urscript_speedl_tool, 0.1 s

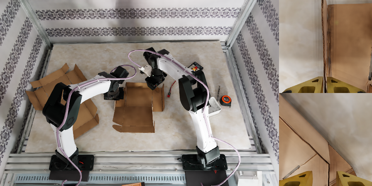R 68 916 575, -4 100 2, 70 1 72, 22. L -147 922 511, -6 97 25, 100 7 -2, 1. Camera 966, -1 87 50, 100 2 0

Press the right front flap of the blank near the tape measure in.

speedl(in_tool([0.004, -0.003, 0.000, 0.00, 0.00, 0.00]), a=5) # right
rq_move(194) # right
speedl(in_tool([0.000, 0.000, 0.000, 0.00, 0.00, 0.00]), a=5) # left
rq_move(255) # left
